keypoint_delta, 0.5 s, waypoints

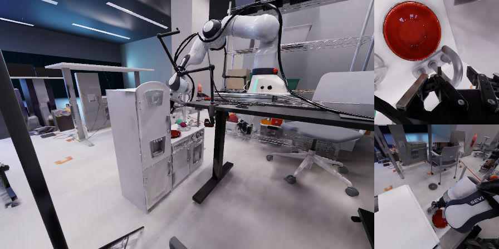R -187 274 1148, -42 90 -9, -78 -41 -48, 53. Camera 434, 0 29 96, 100 0 0

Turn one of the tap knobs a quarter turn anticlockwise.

R509522531488498520508502478
